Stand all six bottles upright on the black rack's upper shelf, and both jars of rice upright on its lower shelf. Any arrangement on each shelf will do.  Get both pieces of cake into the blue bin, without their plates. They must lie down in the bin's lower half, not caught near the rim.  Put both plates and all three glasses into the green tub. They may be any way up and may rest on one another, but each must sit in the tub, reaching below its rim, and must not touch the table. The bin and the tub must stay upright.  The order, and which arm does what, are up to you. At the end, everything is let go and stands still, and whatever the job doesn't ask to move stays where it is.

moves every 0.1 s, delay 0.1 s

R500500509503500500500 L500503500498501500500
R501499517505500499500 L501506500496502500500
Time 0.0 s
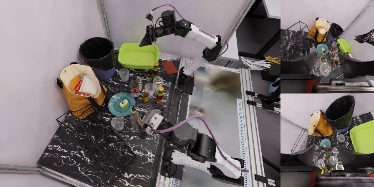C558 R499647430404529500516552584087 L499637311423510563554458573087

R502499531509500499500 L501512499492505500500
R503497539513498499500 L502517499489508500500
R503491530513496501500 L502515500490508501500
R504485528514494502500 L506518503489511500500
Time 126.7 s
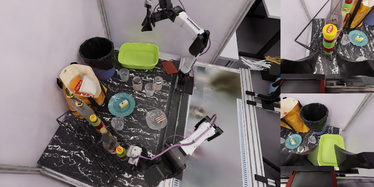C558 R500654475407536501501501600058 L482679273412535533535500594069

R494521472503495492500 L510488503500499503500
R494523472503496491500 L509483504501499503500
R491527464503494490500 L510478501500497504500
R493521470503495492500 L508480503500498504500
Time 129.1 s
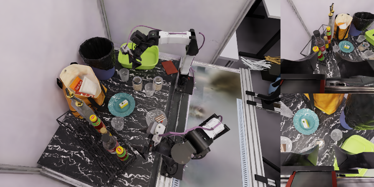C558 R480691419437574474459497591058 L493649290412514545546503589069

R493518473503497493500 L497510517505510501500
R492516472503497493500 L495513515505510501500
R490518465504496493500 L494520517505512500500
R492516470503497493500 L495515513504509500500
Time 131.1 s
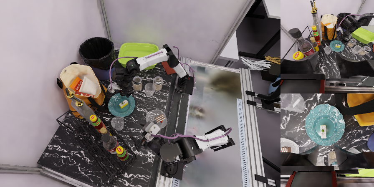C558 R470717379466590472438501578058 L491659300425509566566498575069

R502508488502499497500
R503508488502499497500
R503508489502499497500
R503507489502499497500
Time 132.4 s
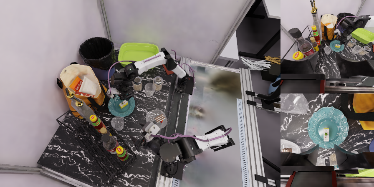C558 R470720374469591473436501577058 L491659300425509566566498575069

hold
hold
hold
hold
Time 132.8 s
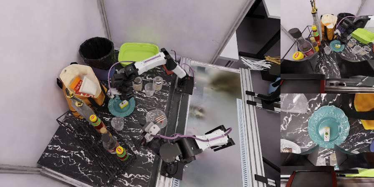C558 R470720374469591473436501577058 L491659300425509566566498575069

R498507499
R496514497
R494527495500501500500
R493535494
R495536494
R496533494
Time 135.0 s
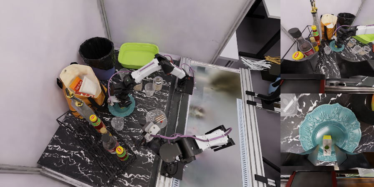C558 R467740371469591473437501577058 L491659300425509566566498575069

hold
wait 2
R501500501500501500494
R501500501500501500494
R501500501500501500488
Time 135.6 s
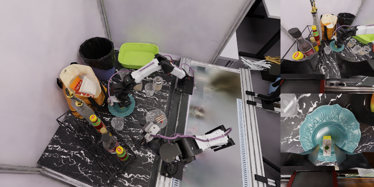C558 R467740371469591473437501577053 L491659300425509566566498575069

R500498500500500500488
R499497500500500501488
R499497500500500501488
R499497500500500501488
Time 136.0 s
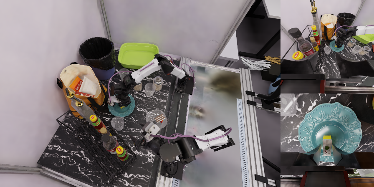C558 R467740371470592474437501578038 L491659300425509566566498575069

R499497499500500501488
R499497499500500500488
R499497499499500500488
R499497499499500500488
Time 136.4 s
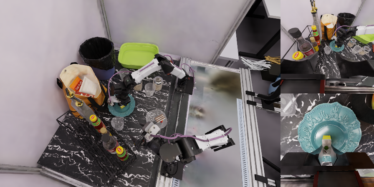C558 R467740371469592474437501578022 L491659300425509566566498575069

R499497499500500500488
R499497499499500500490
R499497499500500500491
R499497499500500500494
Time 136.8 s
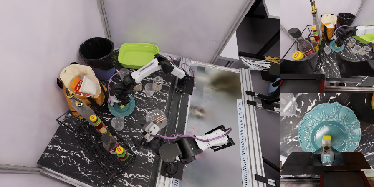C558 R467740371469592474437501578018 L491659300425509566566498575069

R499497499500500500494
R500492500500500500504
R501487500
R502475500
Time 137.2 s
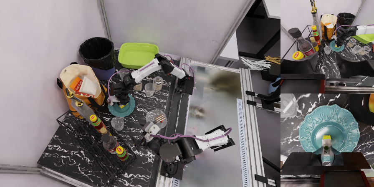C558 R466739371469591474437501578018 L491659300425509566566498575069

R501464500
R501461505500503503500
R503463511501506505500
R505457525501510509500
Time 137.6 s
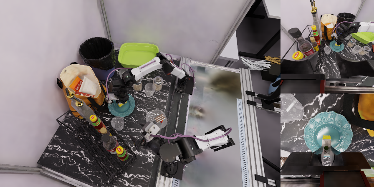C558 R465730371466590473438500579018 L491659300425509566566498575069

R503446535500513513500
R498436544498515516500
R490429548496516520500
R486431553496516521500
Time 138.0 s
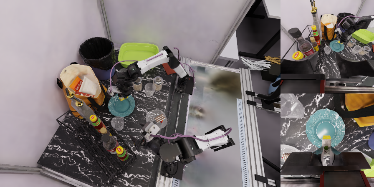C558 R467713379454586476447495585018 L491659300425509566566498575069

R488436553496516520500
R491458537498511514500
R493478521499507509500
R495496510500503504500
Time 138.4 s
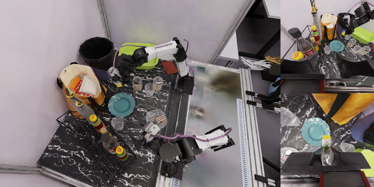C558 R465696391438576480459490591018 L491659300425509566566498575069

R496504506
R496504506
R496504506
R497503505
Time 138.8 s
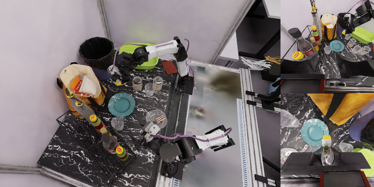C558 R465697391438576480459490591018 L491659300425509566566498575069

R497501503
R497498503
R498497502
R499497502
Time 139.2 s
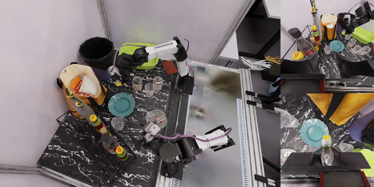C558 R464697391438576481460490591018 L491659300425509566566498575069

R500498502
R501499501
hold
hold
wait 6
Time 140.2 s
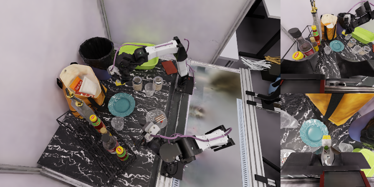C558 R464697392437575481460490591018 L491659300425509566566498575069

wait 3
R500492506500502502500
R499484511499503504500
R497469521498506508500
R495457530496508511500
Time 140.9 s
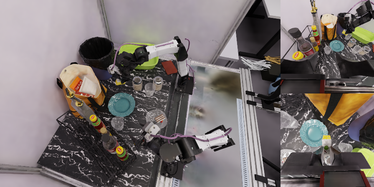C558 R464692395434573482463489592018 L491659300425509566566498575069

R491447538495511514500
R487441541494512517500
R482439542493513519500
R477435543493513521500
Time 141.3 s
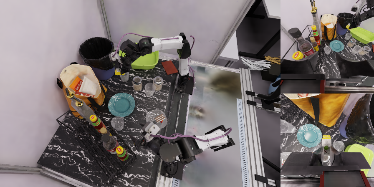C558 R463681407425565488474488596018 L491659300425509566566498575069

R472434545492514523500
R469436547492514523500
R468446544492512522500
R468454539493510520500
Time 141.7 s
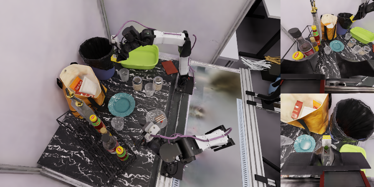C558 R457665423413549498492490599018 L491659300425509566566498575069

R467465534493508517500
R472477520495505512500
R469485521495504511500
R467490524495505510500
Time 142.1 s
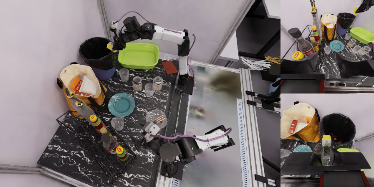C558 R452656433407537505502493600018 L491659300425509566566498575069

R464489532495506512500
R461488539495508513500
R460490538496508514500
R466491526497505512500
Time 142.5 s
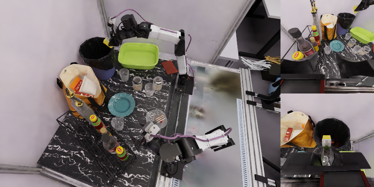C558 R444655444405530512511497599018 L491659300425509566566498575069

R469495520498505511500
R471497517498505510500
R469504514499504509500
R469511513499504508500
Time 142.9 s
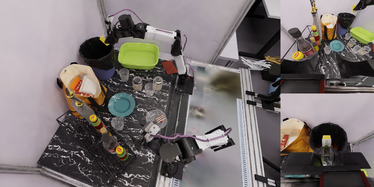C558 R438656449404524515515499599018 L491659300425509566566498575069

R474513510499503505500
R476515507499502504500
R478517506499501503500
R479518506
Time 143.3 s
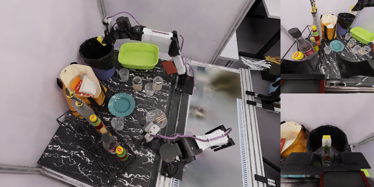C558 R433658450404521517517499599018 L491659300425509566566498575069

R480518505
R482519505
R483519505
R483519505
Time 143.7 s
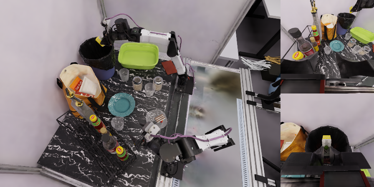C558 R430661451403519517517499599018 L491659300425509566566498575069

R484520505
R484520504
R486516504
R488514504
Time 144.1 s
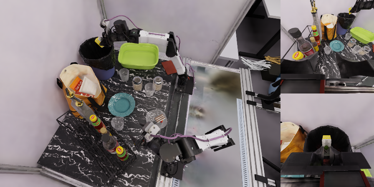C558 R428663451403519517517499599018 L491659300425509566566498575069

R489512504
R490512504
R490512503
R490512503
R491511503
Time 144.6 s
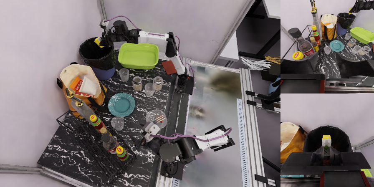C558 R427664451403519517517500599018 L491659300425509566566498575069

R494507503
R498498502
R500490501
R501488499
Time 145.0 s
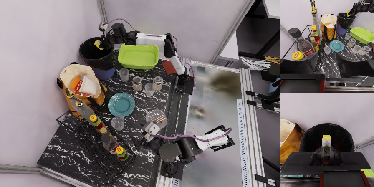C558 R426669452404521517517501598018 L491659300425509566566498575069

R501489499
R501491499
R502493499
R502495499
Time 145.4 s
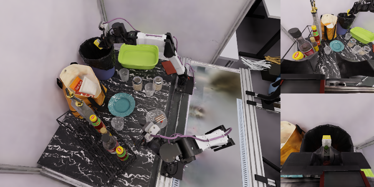C558 R425667452403519517517501598018 L491659300425509566566498575069

R502498499
R502498499
R502498499
R502498499500500500540
R502498499500500500540
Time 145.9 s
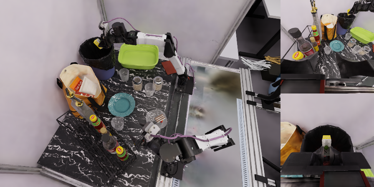C558 R425667452403519517517501598040 L491659300425509566566498575069

R502498499500500500540
R502498499500500500516
R502499499500500500511
R502499499
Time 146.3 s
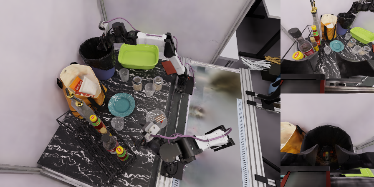C558 R425666452403519517517501598069 L491659300425509566566498575069

hold
R501502500
R500505500
R504501499
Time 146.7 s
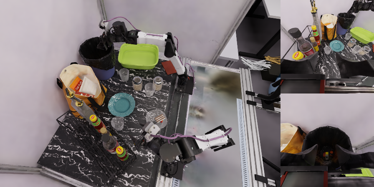C558 R426664452403518517517501598069 L491659300425509566566498575069

R508495498
R515484498
R521476497
R523481492500499497500
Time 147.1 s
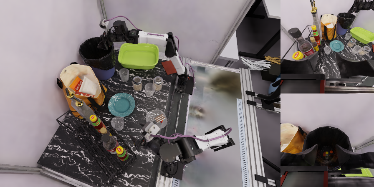C558 R429660452403517517518500598069 L491659300425509566566498575069

R523490488500499494500
R525508480500497490500
R527524473500497485500
R521530474500496485500
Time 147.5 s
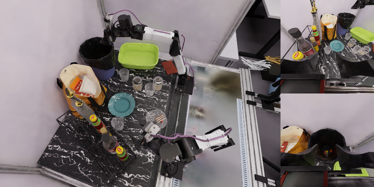C558 R437654450403519517518500598069 L491659300425509566566498575069

R521528468501495486500
R523528468501495486500
R528532466502495484500
R530529462503494484500
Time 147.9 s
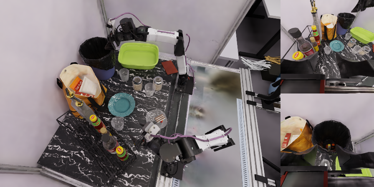C558 R444660440405529513514500599069 L491659300425509566566498575069

R530529462503493485500
R531531463503493484500
R531534465504493484500
R531535465504493483500
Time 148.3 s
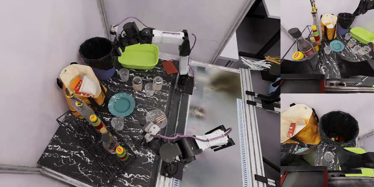C558 R453664429408538508507498600069 L491659300425509566566498575069

R531536465504493483500
R522529475504495486500
R523529476504495487500
R525531475504495486500
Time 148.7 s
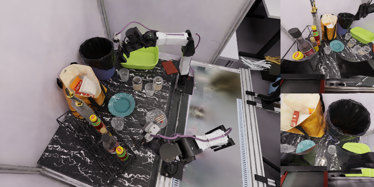C558 R460669420412547503502496600069 L491659300425509566566498575069

R531535470504493484500
R533534465504492484500
R534534465504492484500
R534535467504493484500
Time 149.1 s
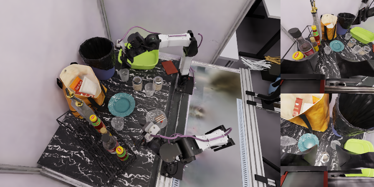C558 R468675411417556499494494600069 L491659300425509566566498575069

R525529477503495487500
R526529478503496487500
R527530477503496486500
R533533471504494485500
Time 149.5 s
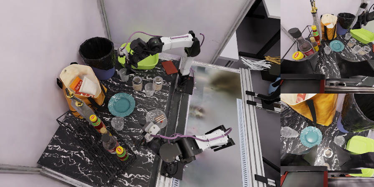C558 R475680403422563496488493599069 L491659300425509566566498575069

R527527476503495487500
R528529478503495487500
R529529478504496487500
R534533473504495485500
